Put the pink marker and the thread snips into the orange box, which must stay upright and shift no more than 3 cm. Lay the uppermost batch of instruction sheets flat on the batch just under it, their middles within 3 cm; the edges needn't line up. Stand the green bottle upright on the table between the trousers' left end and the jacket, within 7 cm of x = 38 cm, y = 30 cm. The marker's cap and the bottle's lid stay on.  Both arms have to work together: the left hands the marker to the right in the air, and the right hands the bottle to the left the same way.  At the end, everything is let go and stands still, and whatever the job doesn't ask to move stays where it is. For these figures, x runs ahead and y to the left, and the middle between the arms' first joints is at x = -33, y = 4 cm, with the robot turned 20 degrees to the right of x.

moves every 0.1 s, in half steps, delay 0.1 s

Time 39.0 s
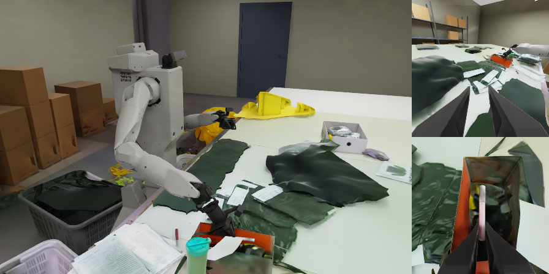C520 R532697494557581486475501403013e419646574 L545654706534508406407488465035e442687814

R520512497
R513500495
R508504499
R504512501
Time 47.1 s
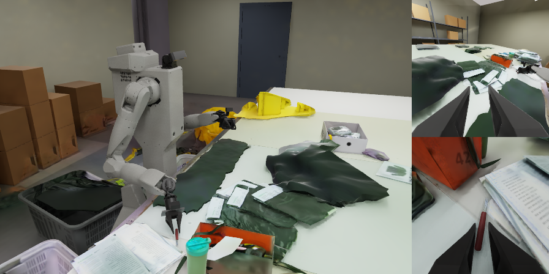C520 R472718532524564427405501470024e379692645 L545654705534508406407488465035e442687814

R506510492
R504510492
R504508494
R503504497
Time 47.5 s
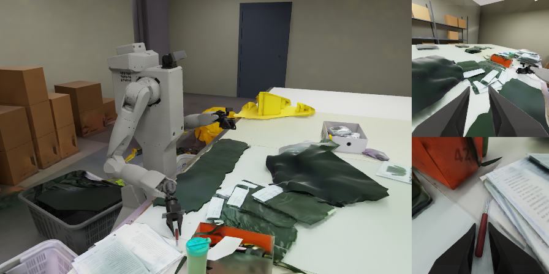C520 R473720530524564427405501470024e380692644 L545654705534508406407488465035e442687814

hold
hold
hold
hold
R500502500500500500475
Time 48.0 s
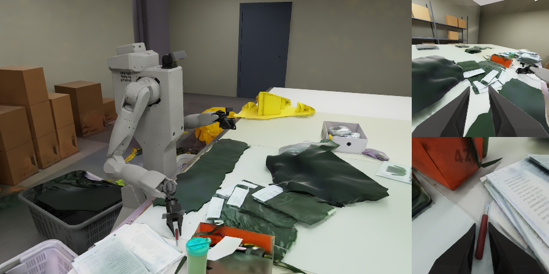C520 R473720530524563426405500470024e380692643 L545654705534508406407488465035e442687814

R500502500500500500475
R497502499500500500487
R497500499500500500490
R498500501500500500490
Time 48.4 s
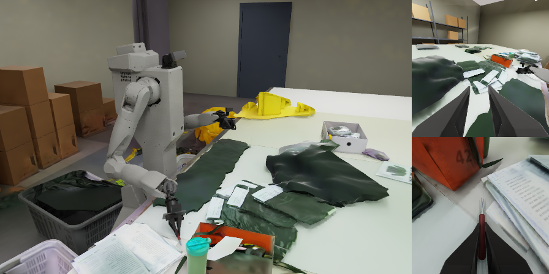C520 R474720530524563426405501469010e380692643 L545654705534508406407488465035e442687814

R498500501500500500490
R500476500495494498490
R500450500492490496490
R498416501487484494490
R501388497482480492490
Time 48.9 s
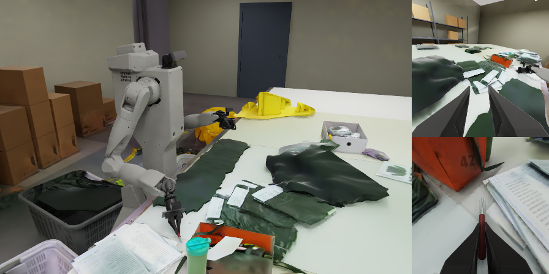C520 R474715531529561426406501465010e377690642 L545654705534508406407488465035e442687814

R502374495480478492490
R501374496480476492490
R517382488483472495490
R527392480486468496490
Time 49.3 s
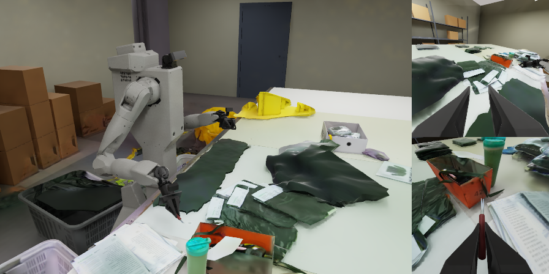C520 R474693530544550425413502450010e367685635 L545654705534508406407488465035e442687814

R544420467492470501490e475446401
R549442459495472504490e489442391
R560466455501472508490
R563482450504474511490
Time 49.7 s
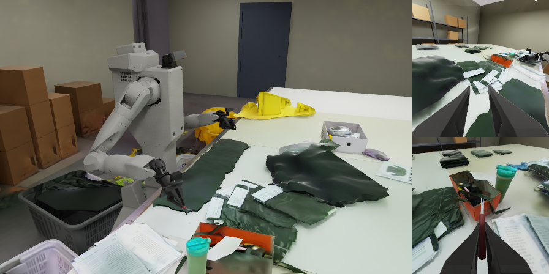C520 R482679524558547434425500434010e362676619 L545654705534508406407488465035e442687814

R565486449503476509490
R565482449503476508490e524430394
R563484450503478509490e526420393
R568486446503476509490e534414392
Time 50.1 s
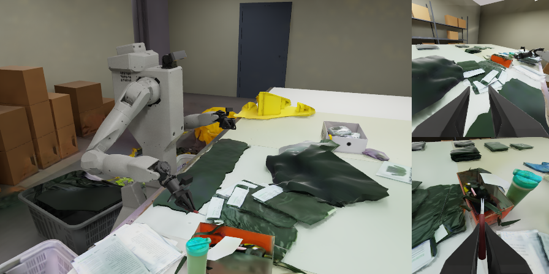C520 R493679516565554446436499423010e367666601 L545654705534508406407488465035e442687814

R573486442503474509490e546410392
R575478437503474509490e556406395
R576474433503474509490e566404400
R575472431503472509490e575404405
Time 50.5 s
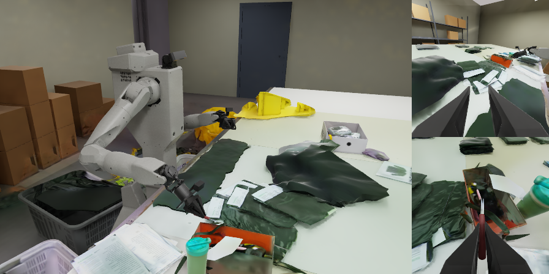C520 R504681509568560459449499414010e373653586 L545654705534508406407488465035e442687814

R576468428503474509490e585410417
R578468426503474509490e598422429
R582480426504472511490e616440439
R589494423507470514490e643454449
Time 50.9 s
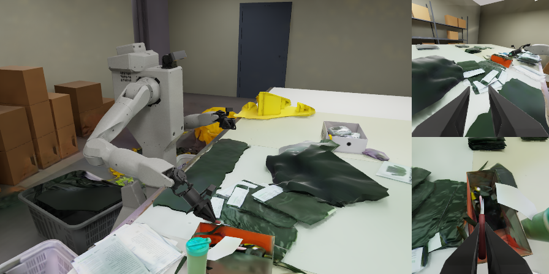C520 R514681502570565470460499408010e383643575 L545654705534508406407488465035e442687814

R589518423509472520490e662468459
R594534424509474526490e683476466
R583526430509478524490e666476471
R583538436509480526490e672482477
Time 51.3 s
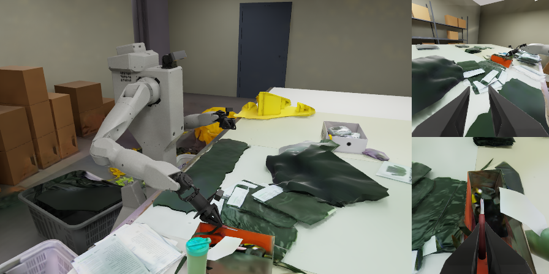C520 R520684498569568475467500406010e392641572 L545654705534508406407488465035e442687814

R580550444510484528490e674486482
R577558453511486530490e671488490
R569550461509488526490e654488492
R564546466509490524490e642488494
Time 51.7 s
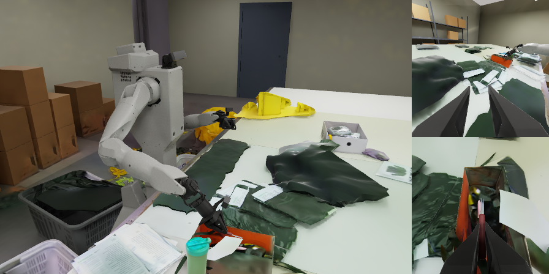C520 R524689494565573480470500404010e402641571 L545654705534508406407488465035e442687814

R559538470507492521490e628488497
R553532477504494518490e612488498
R546524481503496514490e594490501
R540516488503496509490e573492502
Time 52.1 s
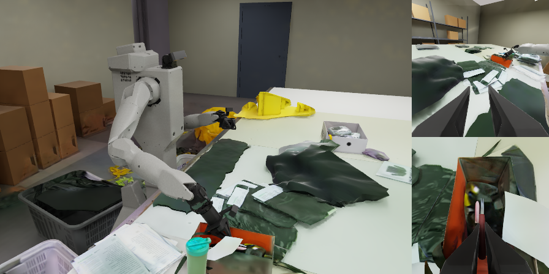C520 R528696491560578483473500404010e413641570 L545654705534508406407488465035e442687814

R531508493e552496503
R525502498
R515504501
R509506501
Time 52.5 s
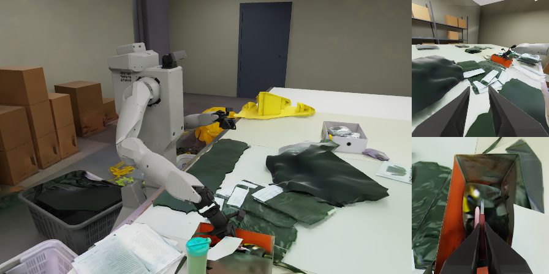C520 R533699490557581485474501403010e422640571 L545654705534508406407488465035e442687814

R506500500
R511498507
R511496507
R510496505
